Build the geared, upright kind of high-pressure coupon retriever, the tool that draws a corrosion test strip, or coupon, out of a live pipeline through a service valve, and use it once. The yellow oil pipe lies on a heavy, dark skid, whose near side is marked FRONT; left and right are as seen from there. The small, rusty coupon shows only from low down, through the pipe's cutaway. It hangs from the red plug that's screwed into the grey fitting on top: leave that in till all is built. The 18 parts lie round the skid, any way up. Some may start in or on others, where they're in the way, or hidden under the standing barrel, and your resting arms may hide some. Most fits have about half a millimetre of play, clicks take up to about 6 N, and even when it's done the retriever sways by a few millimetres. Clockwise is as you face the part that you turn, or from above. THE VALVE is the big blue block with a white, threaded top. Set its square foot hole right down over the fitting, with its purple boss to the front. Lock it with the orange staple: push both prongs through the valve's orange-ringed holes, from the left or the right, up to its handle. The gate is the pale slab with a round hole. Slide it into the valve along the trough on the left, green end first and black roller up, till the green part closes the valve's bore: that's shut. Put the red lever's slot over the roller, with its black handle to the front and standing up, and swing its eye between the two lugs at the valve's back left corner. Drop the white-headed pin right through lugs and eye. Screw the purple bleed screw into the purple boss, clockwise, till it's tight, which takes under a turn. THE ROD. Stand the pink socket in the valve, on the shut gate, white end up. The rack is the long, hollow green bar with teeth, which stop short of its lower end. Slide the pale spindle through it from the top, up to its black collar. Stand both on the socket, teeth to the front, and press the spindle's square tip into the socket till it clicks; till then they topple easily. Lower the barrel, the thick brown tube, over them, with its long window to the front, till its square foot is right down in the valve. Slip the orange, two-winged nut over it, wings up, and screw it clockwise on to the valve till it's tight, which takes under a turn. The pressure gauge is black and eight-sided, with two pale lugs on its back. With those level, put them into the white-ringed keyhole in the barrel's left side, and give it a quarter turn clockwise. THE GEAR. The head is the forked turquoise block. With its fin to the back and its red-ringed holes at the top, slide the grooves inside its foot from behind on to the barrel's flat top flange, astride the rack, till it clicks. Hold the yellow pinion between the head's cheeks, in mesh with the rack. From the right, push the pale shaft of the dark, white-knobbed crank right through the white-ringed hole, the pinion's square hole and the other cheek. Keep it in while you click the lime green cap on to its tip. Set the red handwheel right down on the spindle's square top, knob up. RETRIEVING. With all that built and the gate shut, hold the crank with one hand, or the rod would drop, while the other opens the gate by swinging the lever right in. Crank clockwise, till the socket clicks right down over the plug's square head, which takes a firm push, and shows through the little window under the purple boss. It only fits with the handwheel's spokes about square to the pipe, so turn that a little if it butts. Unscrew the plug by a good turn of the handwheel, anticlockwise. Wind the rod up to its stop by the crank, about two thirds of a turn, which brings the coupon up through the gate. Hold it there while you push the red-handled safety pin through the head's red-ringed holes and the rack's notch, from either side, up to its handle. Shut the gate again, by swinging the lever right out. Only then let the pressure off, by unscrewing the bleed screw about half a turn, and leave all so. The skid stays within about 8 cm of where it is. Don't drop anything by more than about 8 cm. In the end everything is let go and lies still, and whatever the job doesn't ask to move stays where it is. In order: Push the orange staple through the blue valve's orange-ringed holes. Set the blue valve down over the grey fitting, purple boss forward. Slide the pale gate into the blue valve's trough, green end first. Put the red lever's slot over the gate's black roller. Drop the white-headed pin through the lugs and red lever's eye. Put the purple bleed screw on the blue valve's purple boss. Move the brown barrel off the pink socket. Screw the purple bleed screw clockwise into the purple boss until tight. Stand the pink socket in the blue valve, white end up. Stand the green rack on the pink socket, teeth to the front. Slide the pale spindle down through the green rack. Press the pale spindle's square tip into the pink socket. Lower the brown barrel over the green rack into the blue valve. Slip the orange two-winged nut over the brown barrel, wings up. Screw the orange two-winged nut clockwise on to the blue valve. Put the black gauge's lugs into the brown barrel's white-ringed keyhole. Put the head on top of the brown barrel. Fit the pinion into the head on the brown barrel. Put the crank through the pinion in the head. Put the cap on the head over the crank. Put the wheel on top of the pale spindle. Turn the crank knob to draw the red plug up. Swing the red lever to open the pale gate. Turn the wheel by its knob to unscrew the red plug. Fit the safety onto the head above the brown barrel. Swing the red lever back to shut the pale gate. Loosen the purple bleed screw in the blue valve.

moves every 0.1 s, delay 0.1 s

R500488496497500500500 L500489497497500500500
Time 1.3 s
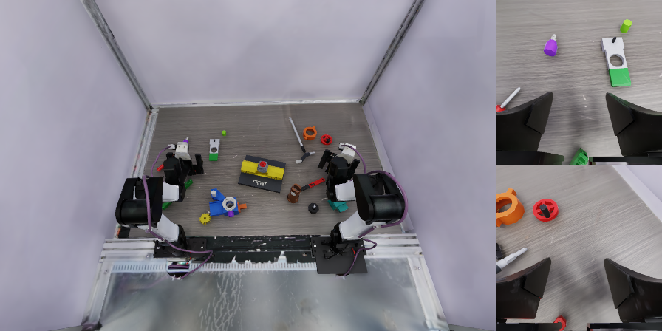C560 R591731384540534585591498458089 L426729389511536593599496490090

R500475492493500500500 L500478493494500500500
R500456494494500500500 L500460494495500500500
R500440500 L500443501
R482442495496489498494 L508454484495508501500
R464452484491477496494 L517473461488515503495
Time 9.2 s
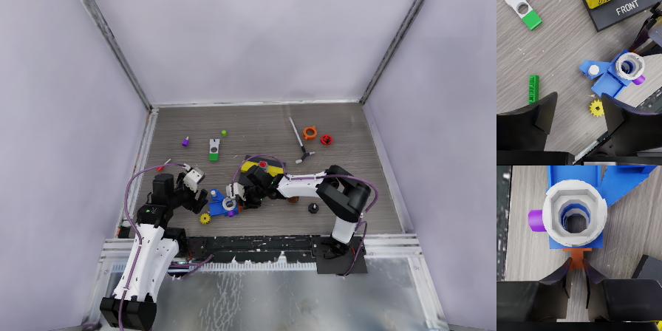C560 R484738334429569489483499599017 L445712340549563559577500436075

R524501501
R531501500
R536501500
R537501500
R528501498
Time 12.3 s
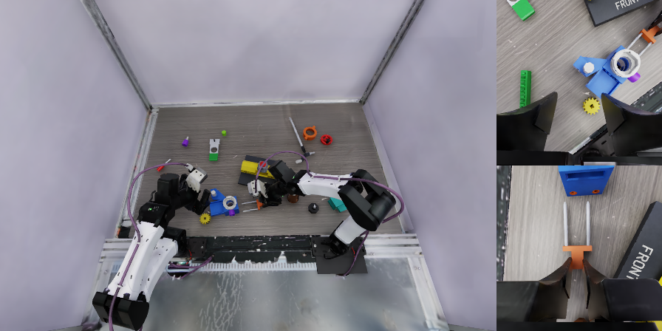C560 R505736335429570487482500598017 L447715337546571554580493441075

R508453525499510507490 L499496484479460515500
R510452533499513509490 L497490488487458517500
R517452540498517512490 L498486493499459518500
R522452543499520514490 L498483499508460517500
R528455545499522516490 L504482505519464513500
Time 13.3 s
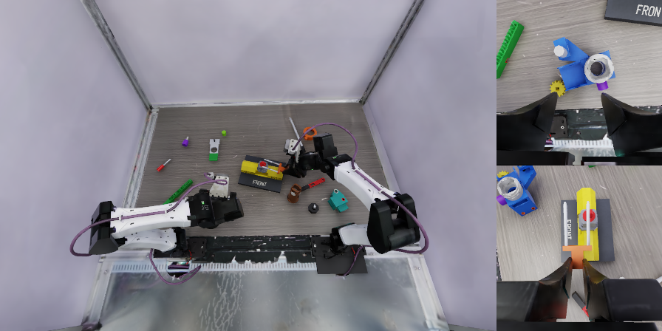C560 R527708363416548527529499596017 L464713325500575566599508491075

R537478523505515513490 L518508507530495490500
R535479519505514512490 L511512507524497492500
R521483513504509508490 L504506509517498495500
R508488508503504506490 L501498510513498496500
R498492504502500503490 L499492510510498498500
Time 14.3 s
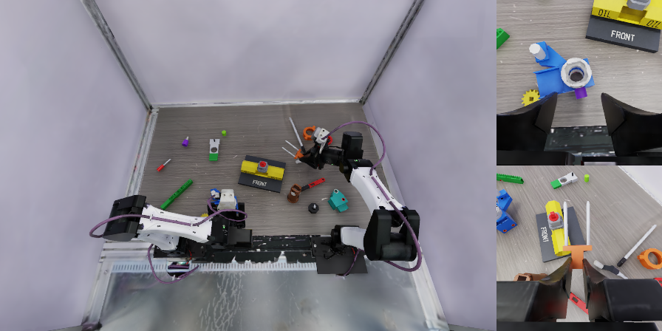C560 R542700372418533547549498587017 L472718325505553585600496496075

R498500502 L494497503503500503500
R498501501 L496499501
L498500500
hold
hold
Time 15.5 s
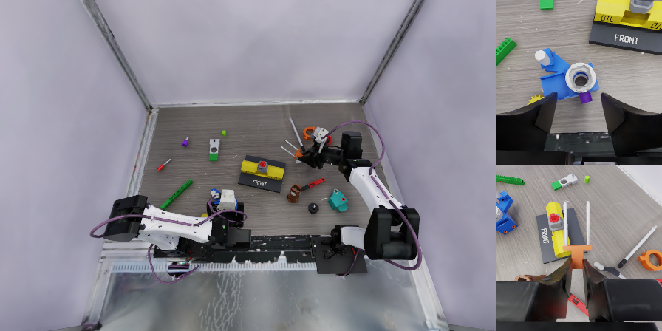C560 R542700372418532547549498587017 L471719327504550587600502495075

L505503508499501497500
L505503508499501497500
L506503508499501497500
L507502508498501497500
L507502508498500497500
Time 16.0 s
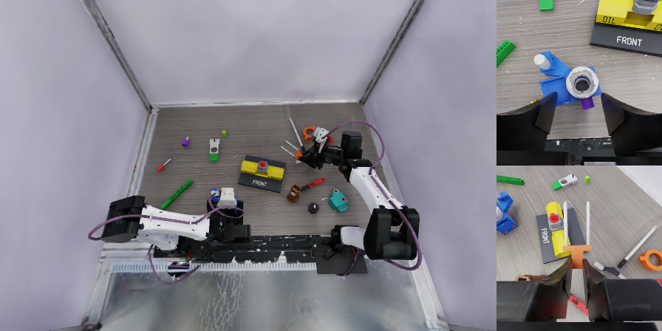C560 R542700372418532547549498587017 L470720330504549587600502495075

L506502508498500497500
L507503507498501497500
L506504506498501497500
L507504506498501497500
L508503507498501496500
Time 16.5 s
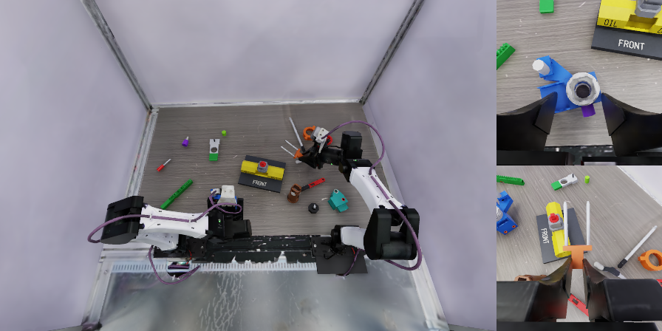C560 R542700372418532547549498587017 L470721333503549587600502495075

L507504507497501496500
L506504507497500497500
L506503504497501496500
L508502502497501496500
L508502500497501496500
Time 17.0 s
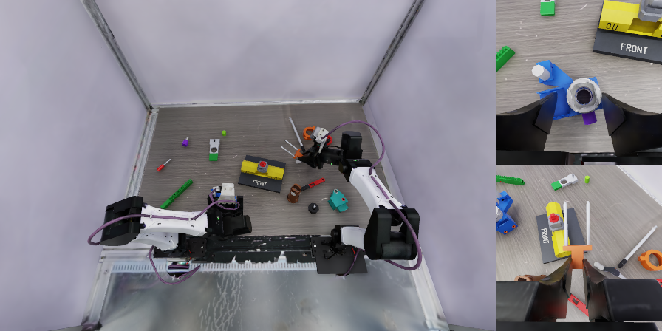C560 R542700372418532547549498587017 L470722335502548588600503496075

L508501500497501496500
L507501500497501496500
L507501499496501496500
L506501499497501497500
L504501499497501498500
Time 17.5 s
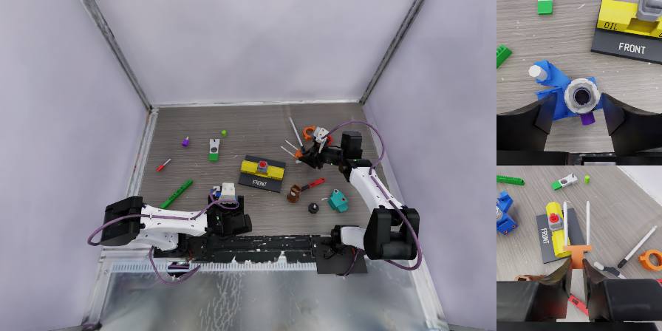C560 R542700372418532547549498587017 L471722335504549587600501495075

L503500499
hold
hold
hold
hold
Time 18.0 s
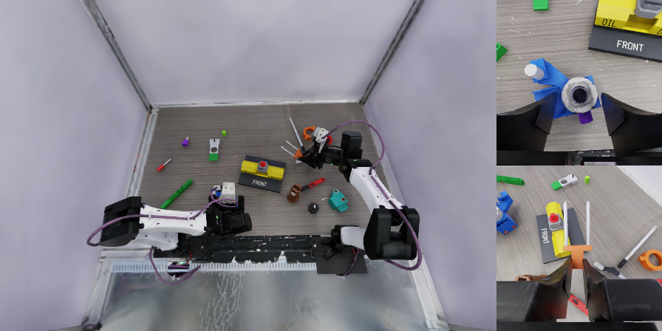C560 R542700372418532547549498587017 L471723335505551586600499494075

L500499501501500500460
L500499501501500500460
L500499501501500500460
L500499501501499500460
L500499501501499500460
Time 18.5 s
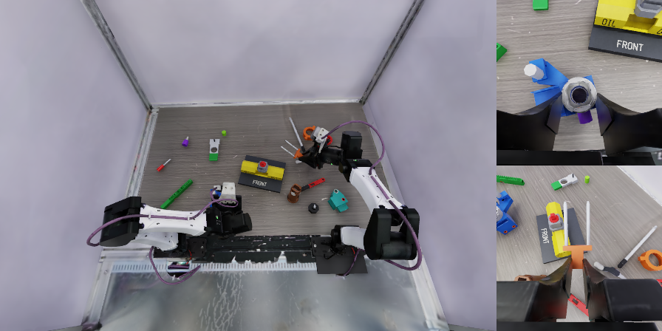C560 R542700372418532547549498587017 L472723335505551586600500494054

L500499501501499500460
L500483501
L500467501
L515456514501506500490
L531449527500513499490
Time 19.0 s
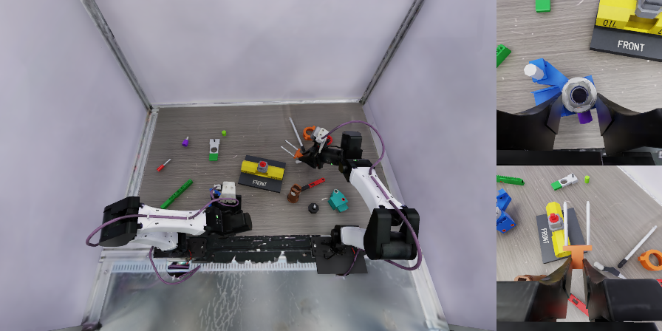C560 R542700372418533547549498587017 L471720335505552586600501494054

L539451539500518500490
L546452543500521501490
L554451544501524500490
L559449545502525498490
L556454541502523497490
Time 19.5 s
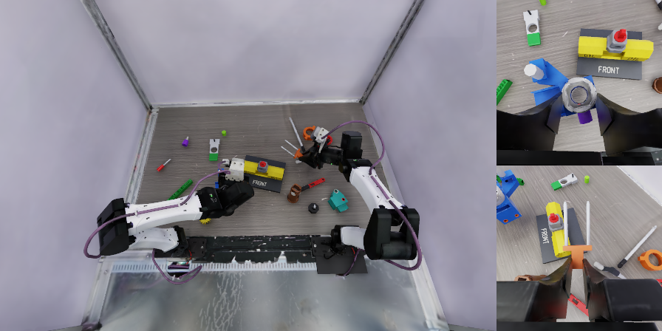C560 R542700372418533547549498587017 L479706348513554583599502483054

L552458538503521496490
L548461534503520495490
L539468524503516494490
L539470526504514493490
L540470530505514492490
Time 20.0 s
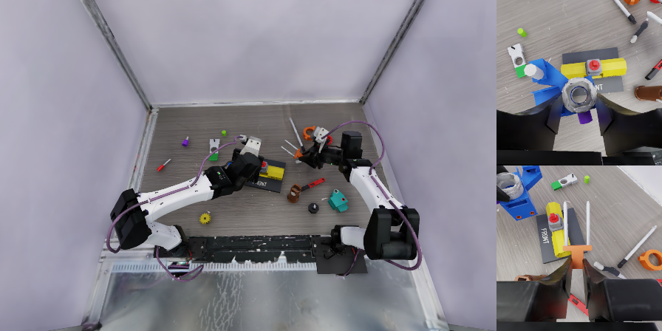C560 R542700372418533547549498587017 L493697362528557577593503464054

L541469533505513492490
L540476535506512491490
L537481530506511491490
L534486525506509490490
L529485522507507489490
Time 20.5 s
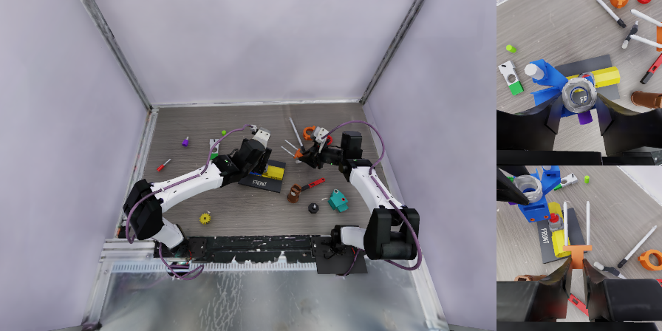C560 R542700372418533547549498587017 L500697370534559573589504455054

L524486520508504489490
L521491515507503490490
L519495513506503491490
L517497511506503492490
L514499509505502493490
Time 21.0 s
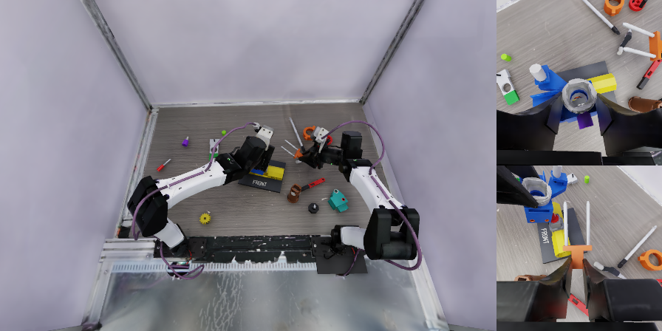C560 R542700372418533547549498587017 L504698374539557573588502452054

L512502507504502494490
L511505506503502495490
L510506505502502496490
L509506504502502496490
L508505504501502497490
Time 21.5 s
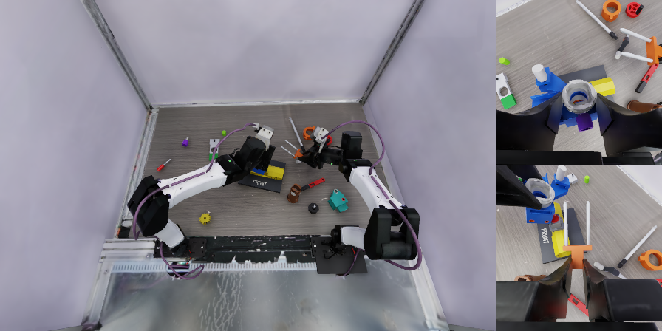C560 R542700372418533547549498587017 L506698375541554574587500452054

L507505503501502497490
L507505503501502498490
L507505503501502498490
L507504503501502498490
L505503502
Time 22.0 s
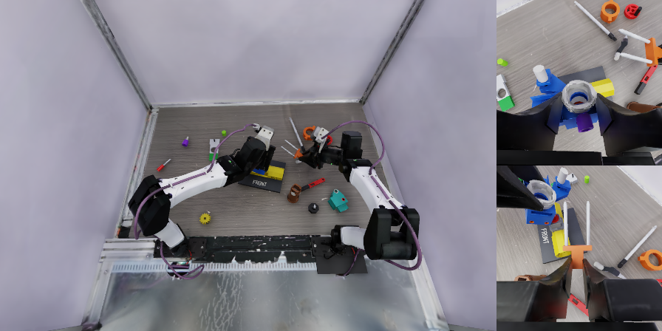C560 R542700372418533547549498587017 L507699375542552574587500451054

L503502501
L501501501
hold
L500499502
L500499502
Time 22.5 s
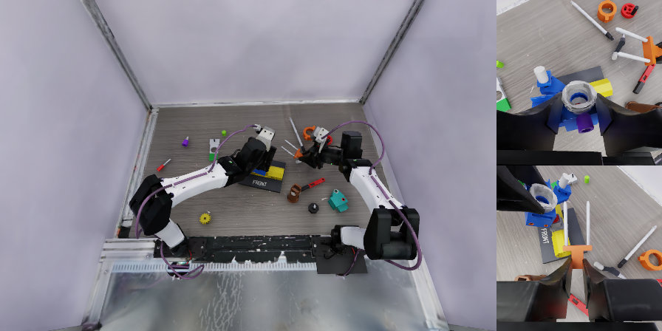C560 R542700372418533547549498587017 L508700375544552573586499449054

L500499502
L500499502
L500499502
L500499502
L500499502
L500491502502499499490
L499483502503499498490
L501476504509499495490
L502470505514499491490
L502467505519499488490
L503464506523498485490
L503467507522498486490
L503470508521497487490
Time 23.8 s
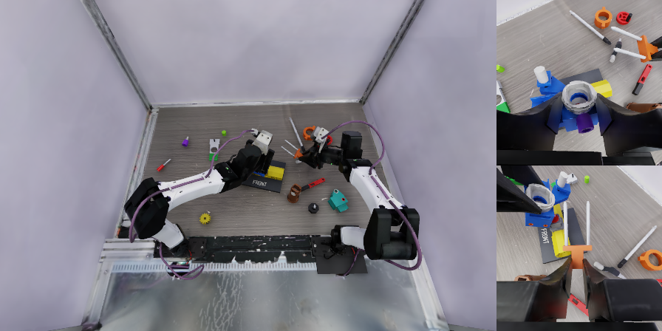C560 R542700372418533547549498587017 L507699374547545576585499447054

L502473508518497488490
L501474508515496490490
L500475507512496493490
L500475507509496494490
L500475508508496495490
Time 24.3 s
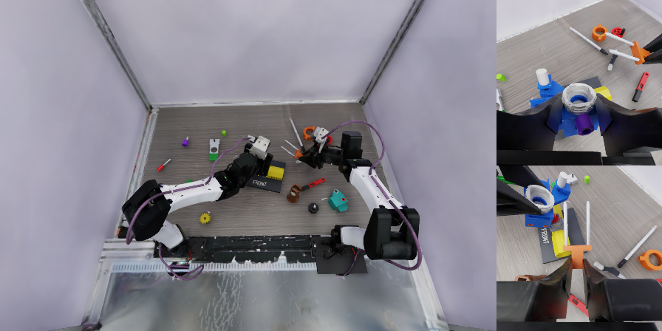C560 R542700372418533547549498587017 L508698373551531580585499447054

L499476508507496495490
L499476508507496495490
L499476508507496495490
L499476508507496495490
L500476508507496495490
L499476508507496495490
L499476508507496495490
L499476508507496495490
L499476508507496495490
L499476508507496495490
L500500500500500500490
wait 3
L498498497
L497496495
L496494493
L495491491
L495487491499500501490
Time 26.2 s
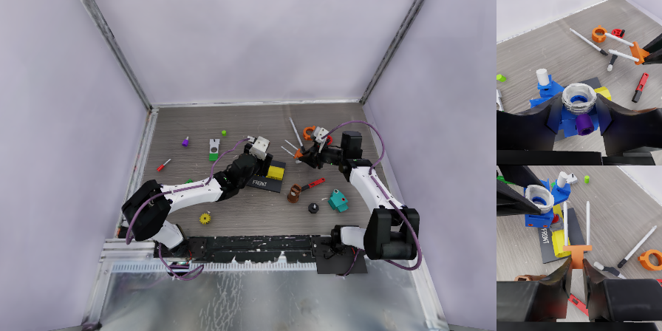C560 R542700372418533547549498587017 L508698373551530581585499447054

L494482491
L496473491
L498463492
L501453494503500496490
L503445496504500494490
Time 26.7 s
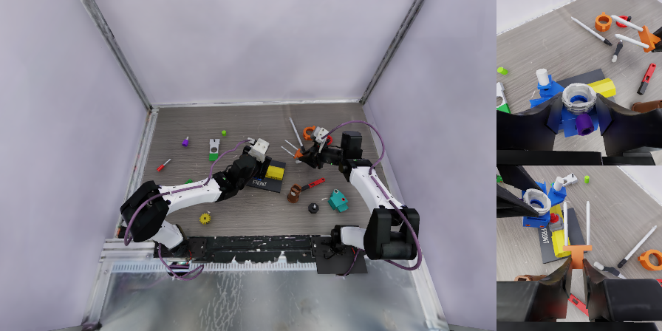C560 R542700372418533547549498587017 L505702371549537579585502447054

L505448497505500493490
L505454496505500493490
L503462495504500494490
L504466495503501495490
L504465496504501494490
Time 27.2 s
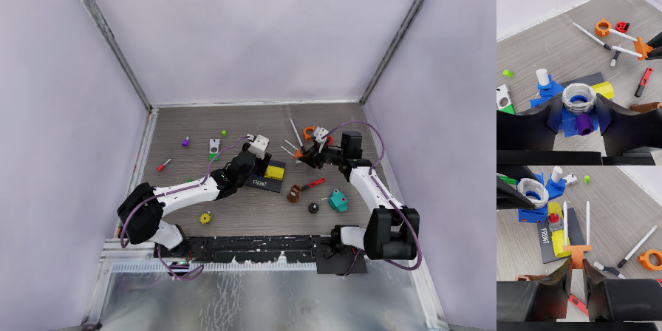C560 R542700372418533547549498587017 L505697372548535580585502447054

L505464496504501494490
L505465497504501493490
L503473498503500495490
L503488497
L502504497
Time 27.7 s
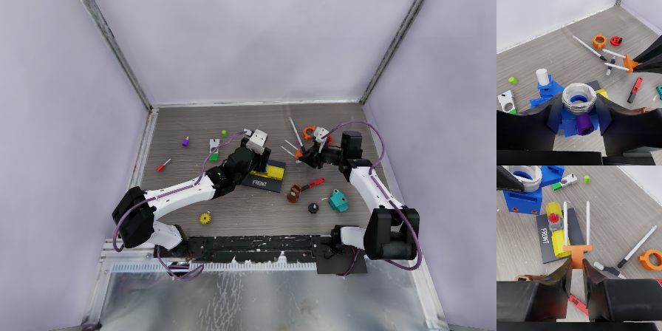C560 R542700372418533547549498587017 L505686372550529581585499448054

L501512498498500502490
L500511500
L500509501
L500509501
L500509501
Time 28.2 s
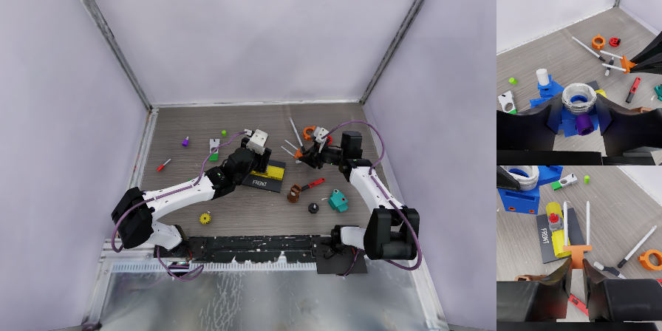C560 R542700372418533547549498587017 L506686371551529581585500447054

L500508500
L499505500
L499503500
L499502500
hold
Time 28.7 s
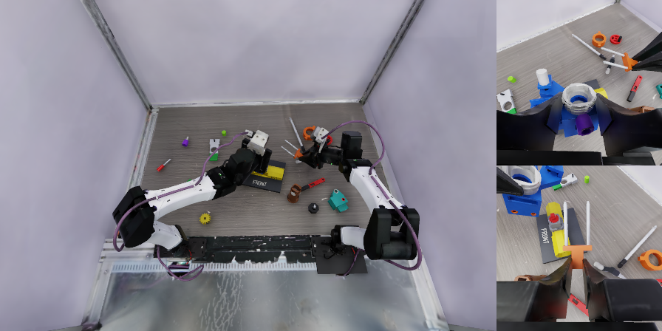C560 R542700372418533547549498587017 L506688371550531581585500447054

hold
hold
L500498500
hold
hold
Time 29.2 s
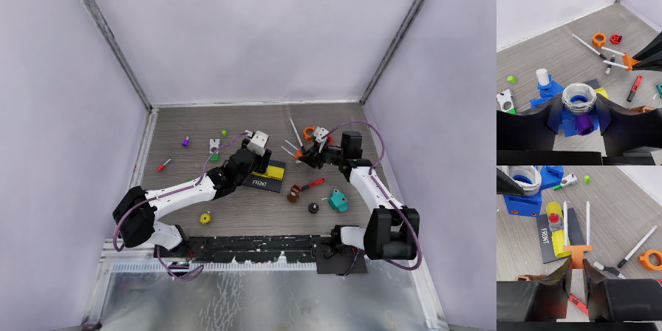C560 R542700372418533547549498587017 L506688371550530581585500447054

hold
L501495502505499496490
L502490505509499493490
L502489506512498491490
L503486506514498490490
L503484506516498490490
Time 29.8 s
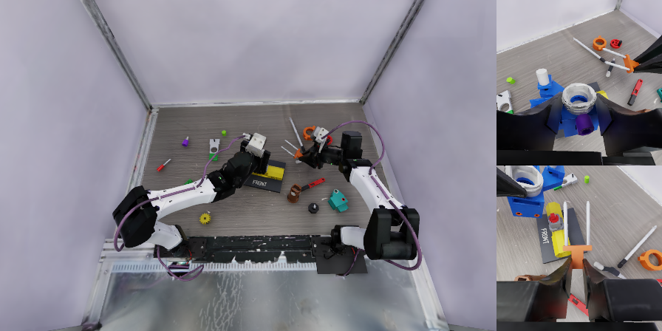C560 R542700372418533547549498587017 L505689372550524583586498449054

L504485505516498491490
L505486504516498491490
L505486504516499491490
L504485504516499491490
L503484503516499491490
